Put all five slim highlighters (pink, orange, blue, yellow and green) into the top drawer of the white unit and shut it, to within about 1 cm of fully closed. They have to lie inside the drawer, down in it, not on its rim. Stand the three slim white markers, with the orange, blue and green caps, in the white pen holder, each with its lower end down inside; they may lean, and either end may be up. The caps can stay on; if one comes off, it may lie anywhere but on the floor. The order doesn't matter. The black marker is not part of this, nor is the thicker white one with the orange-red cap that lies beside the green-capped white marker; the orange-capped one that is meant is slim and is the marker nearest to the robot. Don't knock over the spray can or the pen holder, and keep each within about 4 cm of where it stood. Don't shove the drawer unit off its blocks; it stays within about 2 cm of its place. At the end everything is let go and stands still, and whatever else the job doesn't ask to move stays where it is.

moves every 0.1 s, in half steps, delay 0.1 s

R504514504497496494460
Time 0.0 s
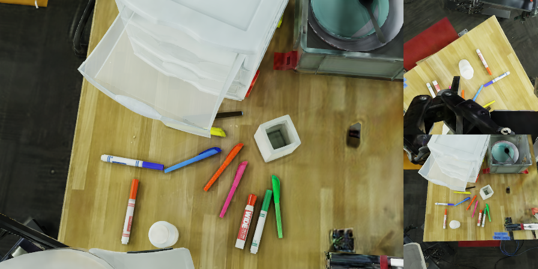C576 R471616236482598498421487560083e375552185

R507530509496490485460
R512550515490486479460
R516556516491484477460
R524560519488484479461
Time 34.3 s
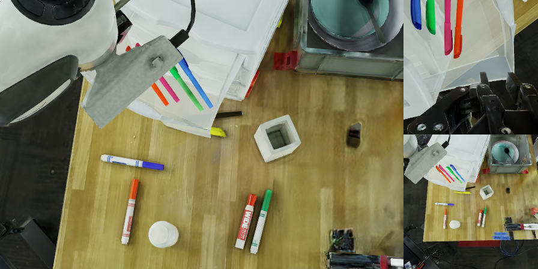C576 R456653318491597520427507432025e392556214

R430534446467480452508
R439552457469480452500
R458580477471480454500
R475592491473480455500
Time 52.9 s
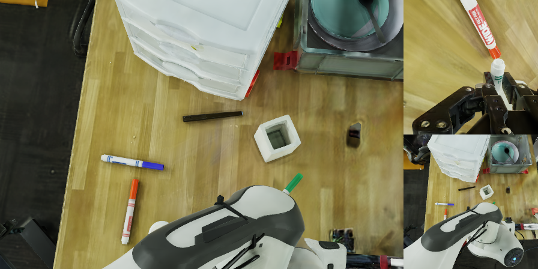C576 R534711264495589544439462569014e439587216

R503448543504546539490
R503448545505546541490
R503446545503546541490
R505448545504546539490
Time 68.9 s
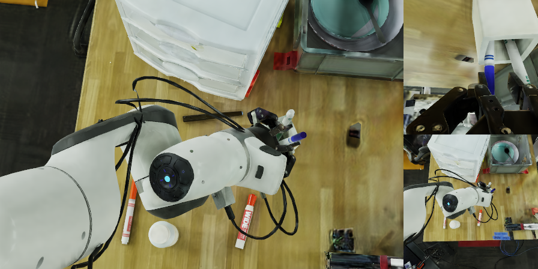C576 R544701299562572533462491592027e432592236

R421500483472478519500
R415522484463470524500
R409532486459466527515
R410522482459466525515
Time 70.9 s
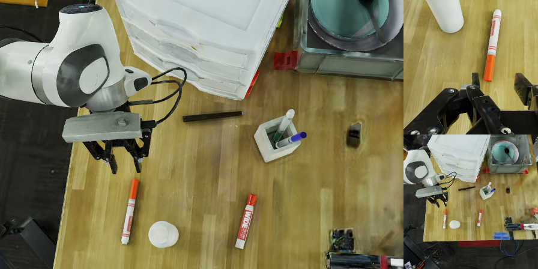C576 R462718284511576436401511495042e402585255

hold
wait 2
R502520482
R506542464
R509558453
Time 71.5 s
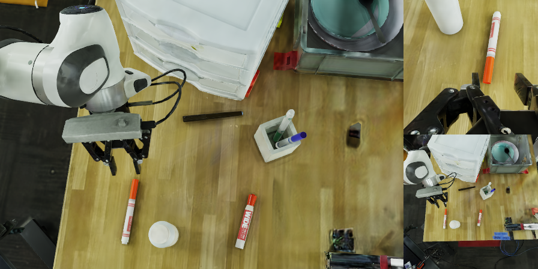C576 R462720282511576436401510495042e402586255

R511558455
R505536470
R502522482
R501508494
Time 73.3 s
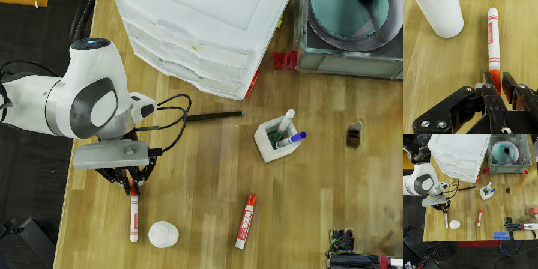C576 R465727276511578439401511496014e405586254

R554400558549516512490
R564416554555512510490
R573432547558506507490
R582430540558502503490
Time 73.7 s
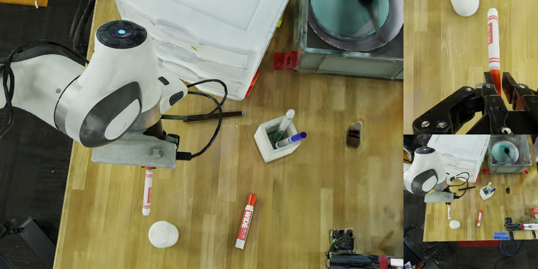C576 R477709288500595469400503509013e408574240

R589426532557498498490
R591426529557496496490
R596428527555496494490
R595428529553498492490
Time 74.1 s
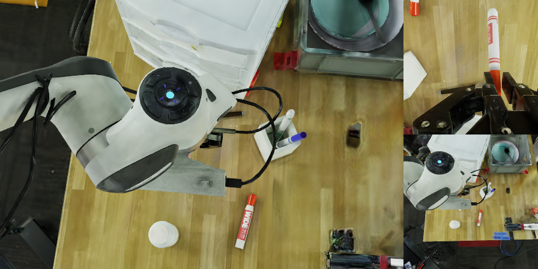C576 R497694295503599510400502509013e412568227

R593428531551498490490
R591428533553498490490
R593428533554498488490
R597426531552498486490
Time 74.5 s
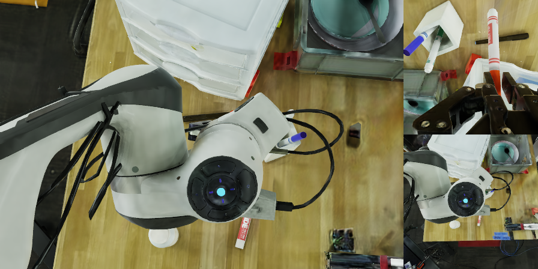C576 R517679300511588545401506511013e418568219

R583434532546498485490
R569444528540498488490
R542474519525498493490
R524492515515498496490
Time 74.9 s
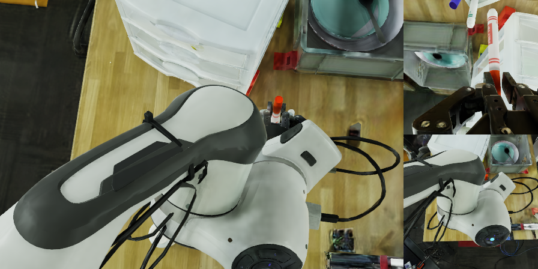C576 R534667304518570569402512514013e426572214

R503500512506498499490
R499494508
R498492502
R496494504
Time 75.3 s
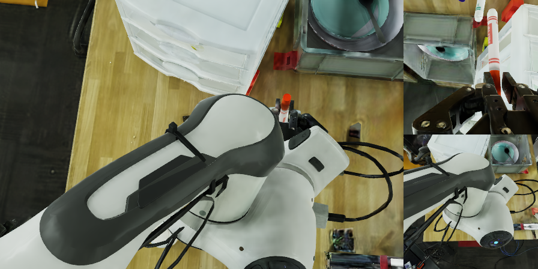C576 R536667305519567572402512514013e428574214

R496494504
R496494504
R498496502
hold
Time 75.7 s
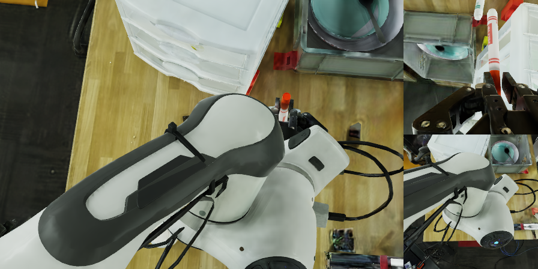C576 R536667305518567572402512514013e428574214

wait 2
R500518500
R500536500
R502568500
R504586502
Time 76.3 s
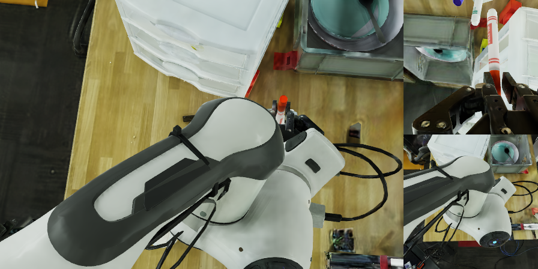C576 R535672305518567572402512513013e430576214

R506592503
R506590503
R506586503
R504588502
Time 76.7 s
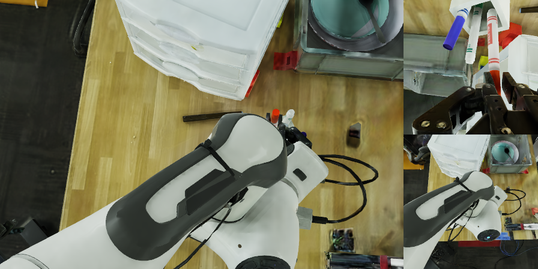C576 R535690305518567572402512513013e437583215

R506564503
R506538503
R506512503
R502510502
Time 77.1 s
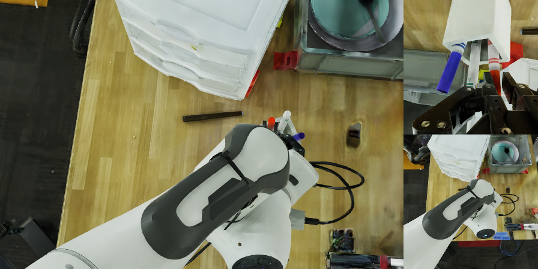C576 R535702305518566573402512513013e442590216

R502510500500502498514
R502504500500502498514
R502502502500500500514
R500502502498500500507
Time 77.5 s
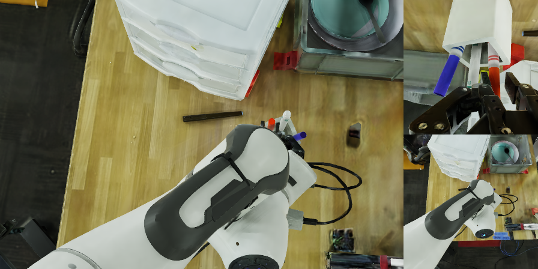C576 R535703305519566573402513514024e442591216

hold
hold
hold
hold
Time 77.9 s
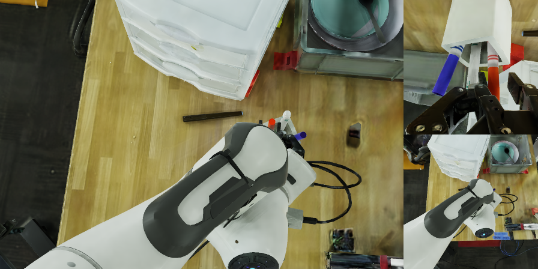C576 R535703306519567572402513514027e442591217

hold
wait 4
R497488488
R495474477
R488446460
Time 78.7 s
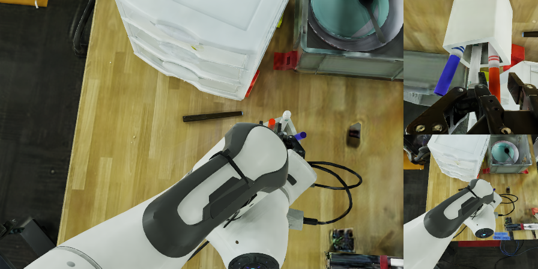C576 R536702304519567572402513514027e441589216

R483428454
R483418452
R483418456
R485442470
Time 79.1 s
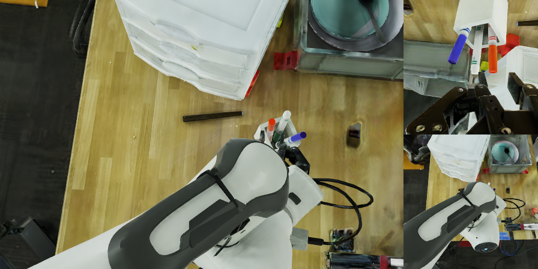C576 R534687296520567572402513514027e435579211

R488464481
R493492493
R498498496
R498498498
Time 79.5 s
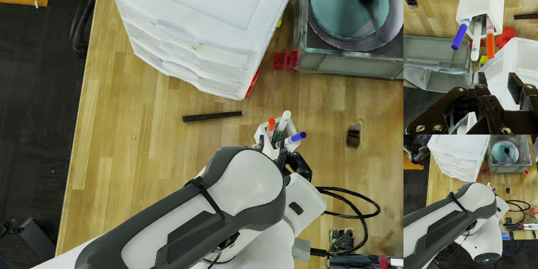C576 R533681293519567572402513514027e430574209

hold
hold
hold
hold
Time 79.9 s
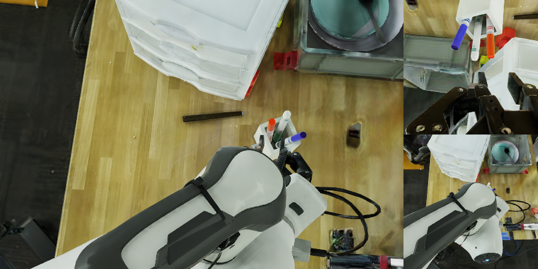C576 R533681293519567572402513514027e430574209

hold
hold
hold
hold
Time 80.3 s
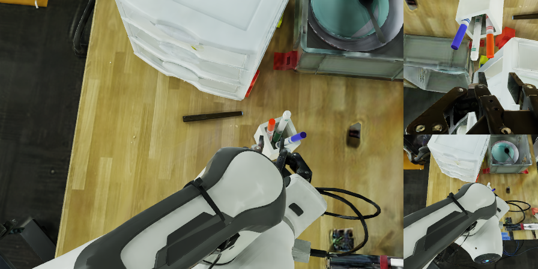C576 R532681292519567572402513514027e430574209

hold
hold
hold
hold
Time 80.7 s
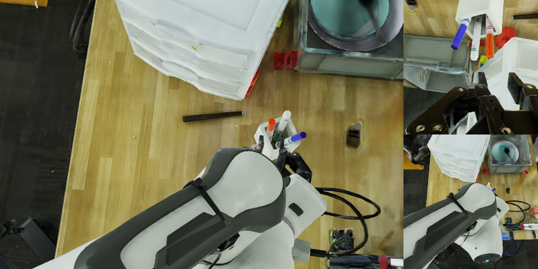C576 R532681292519567572402513514027e430574209

done
